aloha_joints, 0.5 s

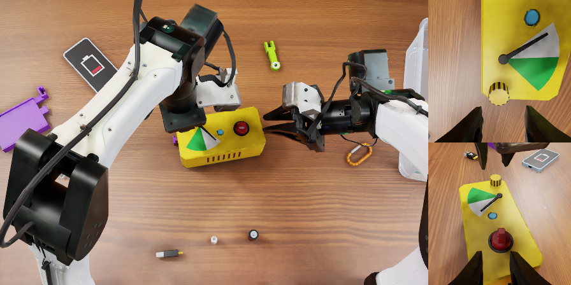R joints 4 101 54 -26 -63 -73, 313 -79 115, 8 90 -42, 100 -8 1, 20. L joints -29 112 92 -70 0 47, 325 77 112, -2 -1 -100, -97 -25 2, 30. Camera 19 35 906, 31 -2 -95, -1 -100 1
[-0.508, 1.952, 1.604, -1.227, 0.002, 0.824, 0.32, 0.061, 1.759, 0.935, -0.451, -1.108, -1.273, 0.21]

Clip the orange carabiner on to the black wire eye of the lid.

[-0.481, 1.874, 1.517, -1.172, 0.025, 0.803, 0.31, 0.047, 1.721, 0.888, -0.396, -1.081, -1.190, 0.21]
